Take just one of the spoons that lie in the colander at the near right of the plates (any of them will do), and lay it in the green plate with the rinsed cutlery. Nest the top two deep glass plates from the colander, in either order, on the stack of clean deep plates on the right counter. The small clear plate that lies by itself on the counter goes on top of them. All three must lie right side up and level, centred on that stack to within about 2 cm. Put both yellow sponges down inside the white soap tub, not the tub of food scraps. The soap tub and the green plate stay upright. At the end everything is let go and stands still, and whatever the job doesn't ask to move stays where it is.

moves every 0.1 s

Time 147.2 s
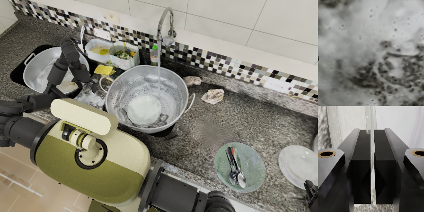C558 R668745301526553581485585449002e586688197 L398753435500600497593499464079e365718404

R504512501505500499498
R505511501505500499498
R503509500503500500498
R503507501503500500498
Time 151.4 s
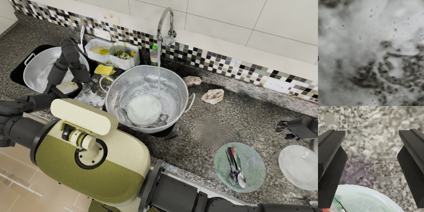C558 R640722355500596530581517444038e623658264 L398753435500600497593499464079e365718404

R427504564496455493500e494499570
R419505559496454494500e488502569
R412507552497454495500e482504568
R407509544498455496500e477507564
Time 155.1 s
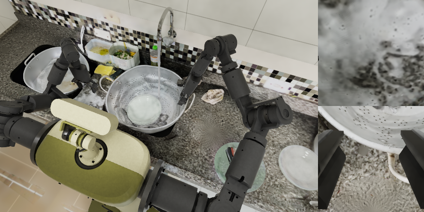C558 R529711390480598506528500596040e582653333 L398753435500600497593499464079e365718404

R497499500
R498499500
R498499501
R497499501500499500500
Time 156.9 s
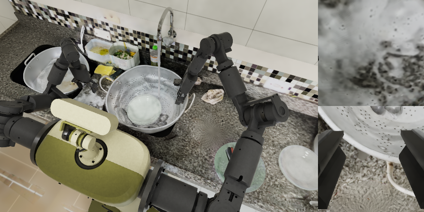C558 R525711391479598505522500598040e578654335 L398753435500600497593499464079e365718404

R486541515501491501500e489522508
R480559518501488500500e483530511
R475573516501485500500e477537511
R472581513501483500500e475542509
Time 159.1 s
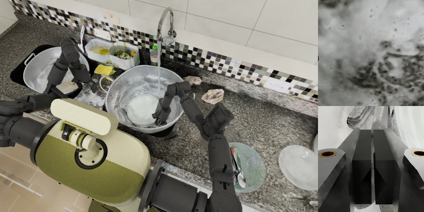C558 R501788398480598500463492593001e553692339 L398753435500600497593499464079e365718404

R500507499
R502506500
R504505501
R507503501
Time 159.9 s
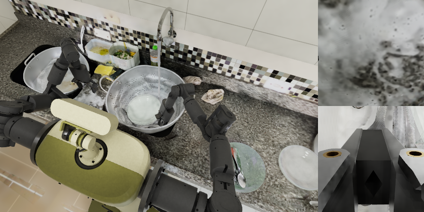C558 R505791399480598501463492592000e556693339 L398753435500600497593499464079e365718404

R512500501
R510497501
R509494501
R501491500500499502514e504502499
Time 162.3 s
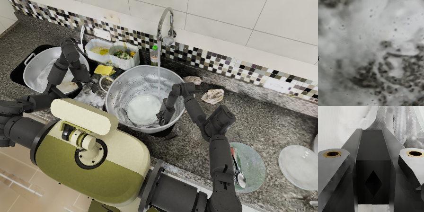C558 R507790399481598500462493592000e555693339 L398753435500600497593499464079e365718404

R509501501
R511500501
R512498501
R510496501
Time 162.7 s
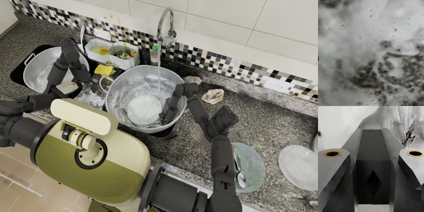C558 R511790400480598500463493592000e557693338 L398753435500600497593499464079e365718404

R501492500500499501514
R492487499500499503510
R491491499499499503525
R494496499499499502518
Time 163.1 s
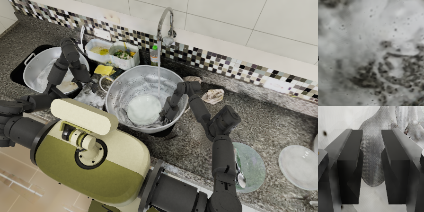C558 R510787399478597499462492592018e558692338 L398753435500600497593499464079e365718404

R494497499500499501512
R495497500
R496498500500500501500
R496498499
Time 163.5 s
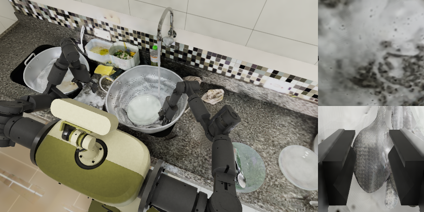C558 R508786399476597499461492592024e558692339 L398753435500600497593499464079e365718404

R497499499499499501500
R497499500
R497498500e499504499
R497498500500500501512e501505498
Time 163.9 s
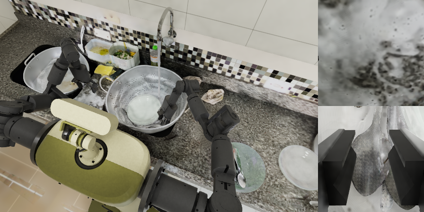C558 R506784399475597498460492591026e556692339 L398753435500600497593499464079e365718404

R497500499500500502512
R498499499500500501509
R498499499
R498499500
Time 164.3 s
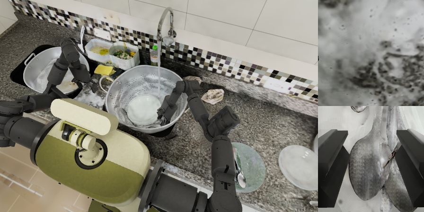C558 R505784399474597498460491591034e557693339 L398753435500600497593499464079e365718404

R498499500500499501500
R498499500
R498499500
R498499500
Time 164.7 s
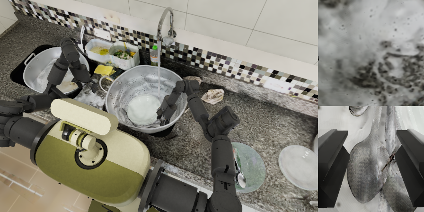C558 R504784399473596498459491591034e557692339 L398753435500600497593499464079e365718404

R498499499
R498499499500500501500
hold
hold
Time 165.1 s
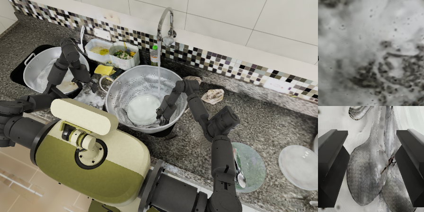C558 R504783399473596498460491591034e557692339 L398753435500600497593499464079e365718404

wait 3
R498503500500500500494
R497505499500500500494
R497505499500500500495
R499505499
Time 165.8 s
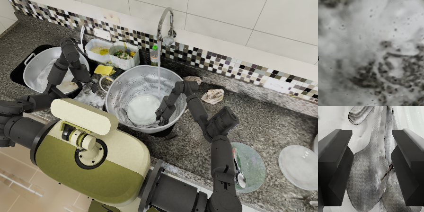C558 R502785398472596498460491591028e556693338 L398753435500600497593499464079e365718404

R499504499500500500492
R498504500500500500491
R498505500500500500494
R498504499
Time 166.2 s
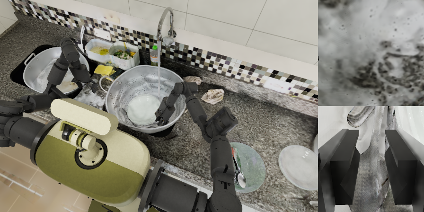C558 R502787398472596498460491591019e555694338 L398753435500600497593499464079e365718404

R498503499
R499503499
R499503499
R499503500
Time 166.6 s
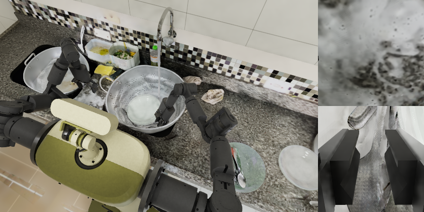C558 R501788398472596498460491591019e555695338 L398753435500600497593499464079e365718404

R499503500
R499504500
R499504500
R498504500
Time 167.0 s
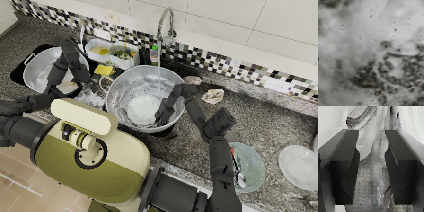C558 R501789398472596498460491591019e554695338 L398753435500600497593499464079e365718404

R499504500
R499504500
R499503500
R499503500
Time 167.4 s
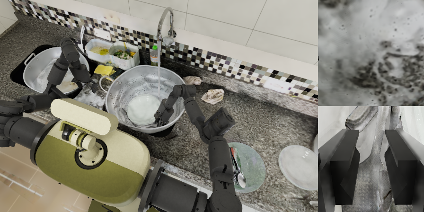C558 R500791398472596498460491591019e553696338 L398753435500600497593499464079e365718404

R499502500
R499502500
hold
R500500500500500501481
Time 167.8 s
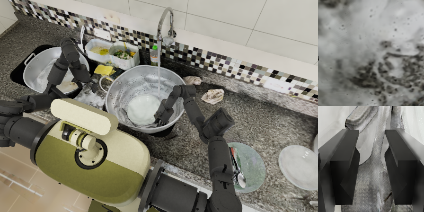C558 R500792398472596498460490591016e552696338 L398753435500600497593499464079e365718404

R500500500500500501481
R500500500500499500488
R500500499500499500488
R500500499500500500488
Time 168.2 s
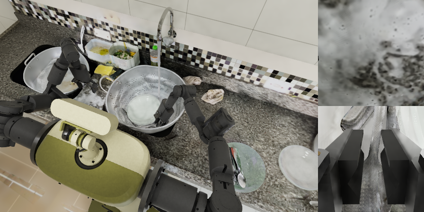C558 R500792399471596498461490591013e553696338 L398753435500600497593499464079e365718404

hold
hold
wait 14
R502492499499497499490
R504484498498494499490
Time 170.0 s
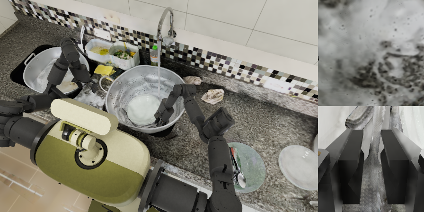C558 R501790398473596496458492590012e553695338 L398753435500600497593499464079e365718404

R503477499499496500490
R502473501
R501484501
R500496501
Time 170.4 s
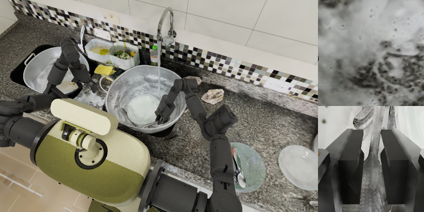C558 R502782398473596495455492589012e554691340 L398753435500600497593499464079e365718404

hold
hold
R500487500
R500474500
R501462500
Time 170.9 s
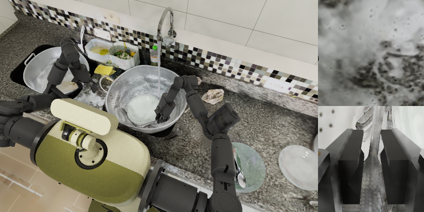C558 R502775397473596494455492589012e556688340 L398753435500600497593499464079e365718404

R502454500
R506452496
R509452492500501501490
R513454488499502501490
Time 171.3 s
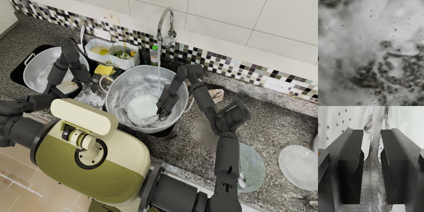C558 R504754394472596494457493590012e564681340 L398753435500600497593499464079e365718404

R517456485499502501490
R520458482500502502490
R522460480499503502490
R522461479499503502490
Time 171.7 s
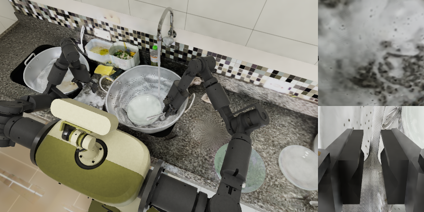C558 R513736386469595494460493591012e576675337 L398753435500600497593499464079e365718404

R522460480499502503490
R522460480499502503490
R522460479499503502490
R521460479499503502490
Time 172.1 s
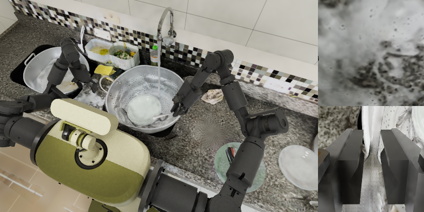C558 R522719376465594493464493593012e586669332 L398753435500600497593499464079e365718404

R521460480499503502490
R519465483
R516470485500502502490
R508484492
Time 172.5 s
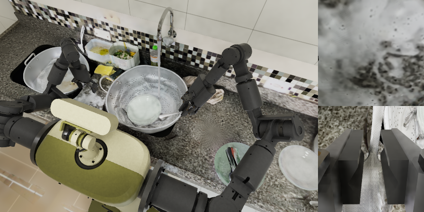C558 R529705369463593494467493594012e593663328 L398753435500600497593499464079e365718404

R502496499
hold
hold
R505503500e503501498
R520512499498501501490e513504489
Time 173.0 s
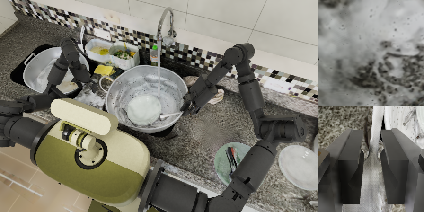C558 R532705369462592494467493594012e595663325 L398753435500600497593499464079e365718404

R540523495496502503490e526508478
R558533490496503504490e536511465
R571541482495505505490e540513454
R578546472495507506490e540512444
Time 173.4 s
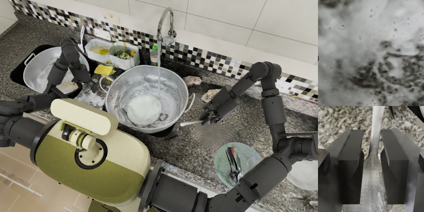C558 R553718364457590490470496595012e608667313 L398753435500600497593499464079e365718404

R581548461496508506490e537510437
R581547451496509506490e531507433
R575544444497510505490e524504433
R564537442498510504490e517501436
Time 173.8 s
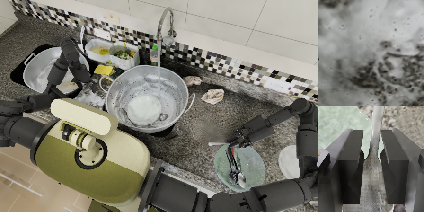C558 R591741341448585492483498598012e622671282 L398753435500600497593499464079e365718404

R552529445499508503490e510498445
R538521456500507501490e505497458
R521512473500505500490e502498475
R508504490e500499492
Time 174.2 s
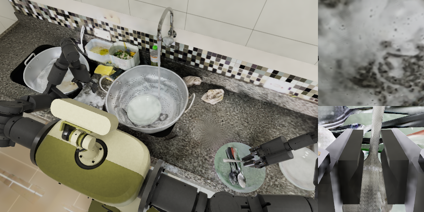C558 R605748325446584496491499600012e624670266 L398753435500600497593499464079e365718404

hold
hold
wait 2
R500505500
R500510500
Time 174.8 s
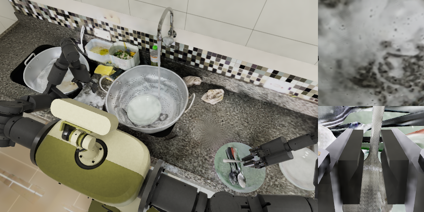C558 R605749325446584496491498600012e624670265 L398753435500600497593499464079e365718404

R500512500
R499512500
R499512500
R500512500
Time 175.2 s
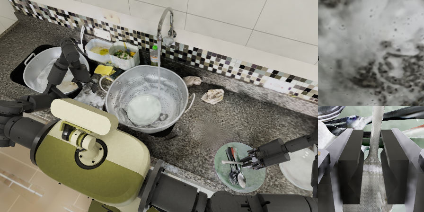C558 R604754325446584496491498600012e624672266 L398753435500600497593499464079e365718404

R500506500500500500514
R500501500500500500514
R500500500500500500513
R500500500500500500505
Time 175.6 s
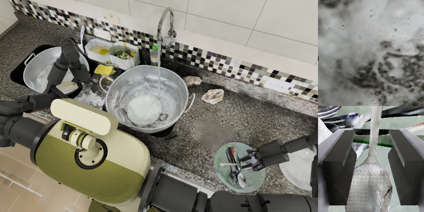C558 R604756325446584496491498600024e624672266 L398753435500600497593499464079e365718404

hold
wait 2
R502488500
R503476500
R504468501500500500505
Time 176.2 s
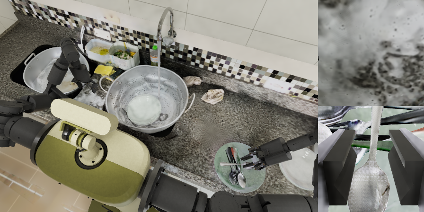C558 R605750325445584496490499600024e624670266 L398753435500600497593499464079e365718404

R505464501500500500505
R506458501500500500516
R507453501500500500515
R506460502500500500519
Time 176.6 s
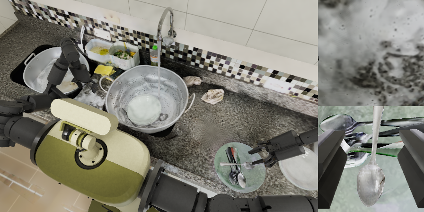C558 R607731325445583496491499600040e624665267 L398753435500600497593499464079e365718404

R504467502500500500512
R502482501500500500507
R501496501
hold
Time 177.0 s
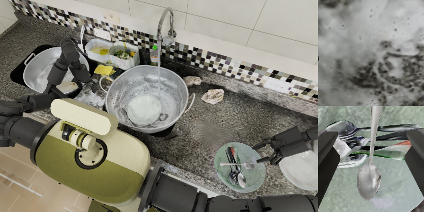C558 R608725326445583496491499600048e624663269 L398753435500600497593499464079e365718404

hold
hold
L501495507502506499500
L504491514503511498500
L505489518504513497500
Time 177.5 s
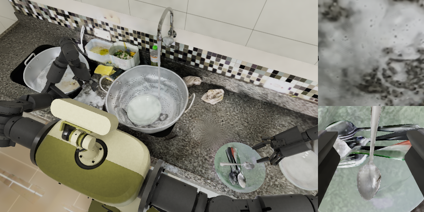C558 R608725326445583496491499600048e624663269 L399751439502600500589498454079e363716406

L505487520504515496500e480481513
L504487520504515497500e479480513
L504487520505516497500
L505487521505516497500
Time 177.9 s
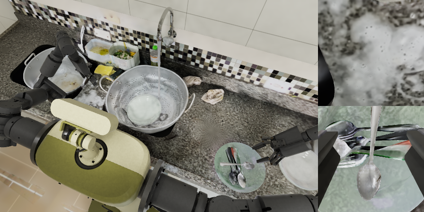C558 R608725326445583496491499600048e624663269 L402746448508600505574498433079e357709411

L505487521504515497500
L505487520504515497500
L505487520505515496500
L505487520505515496500
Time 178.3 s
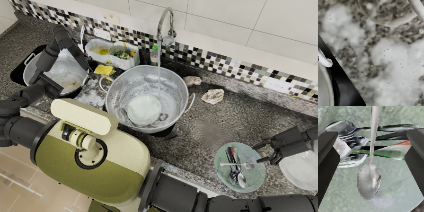C558 R608725326445583496491499600048e624663269 L404740456515599509555500416079e354702414

L505487519504515497500
L505487519504515497500
L505487520505515496500
L505487520505515496500
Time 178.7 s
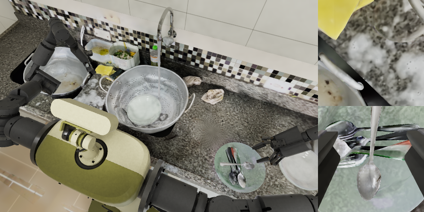C558 R608725326445583496491499600048e624663269 L406735465522597511533504406079e351697416

L505486520504515497500
L505487518504513497500
L505489516503512497500
L503494509502507499500
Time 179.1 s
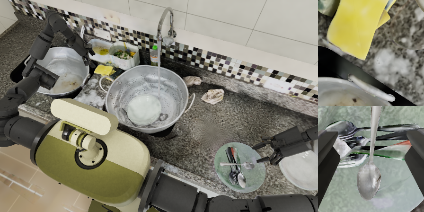C558 R608725326445583496491499600048e624663269 L408730472529595511514508401079e351691418

L500498503
hold
hold
L502502502500502499500e498498500
L506507507501509498500e494493501
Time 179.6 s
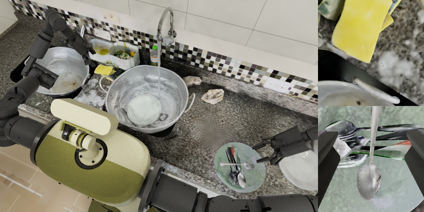C558 R608725326445583496491499600048e624663269 L409730473529595512512508401079e350690418

L507512514503515497500e490488502
L505513519504516497500e489486502
L502512520504512497500e490487502
L500507514503507497500e493492501
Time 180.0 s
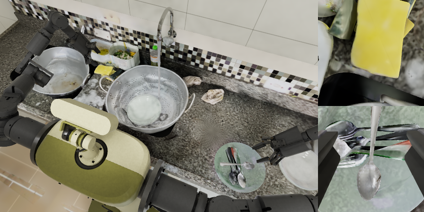C558 R608725326445583496491499600048e624663269 L411736480536593509489514402079e346685419

L499503506e497497500
hold
hold
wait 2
L498505500
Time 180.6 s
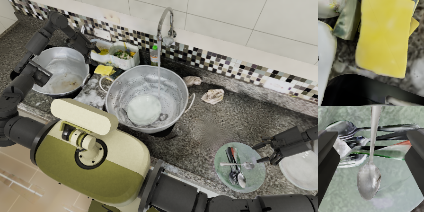C558 R608725326445583496491499600048e624663269 L411737481537592509488515402079e345685418

L496511500501501500500
L495513500502502500500
L494514500
L495511500
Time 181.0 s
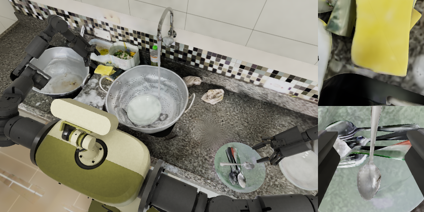C558 R608725326445583496491499600048e624663269 L409742481537592510486516402079e342688417

L496510500501501500500
L496512501501502500500
L495514500501502500500
L495513500
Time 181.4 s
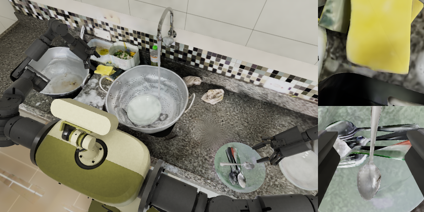C558 R608725326445583496491499600048e624663269 L408747481538592510483518403079e340690416

L495514500501501500500
L496513501
L498513501501501500500
L499513502
